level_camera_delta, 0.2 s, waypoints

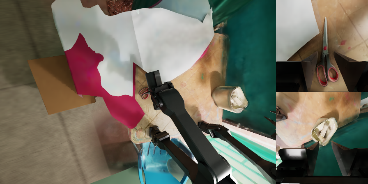R 803 261 -158, 10 94 33, 31 -34 89, 35. L 233 480 -28, 38 92 9, 25 -1 -97, 44. Camera 515, 25 97 -7, 97 -25 0

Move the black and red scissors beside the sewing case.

R500500500500500500501 L500505500500500500501
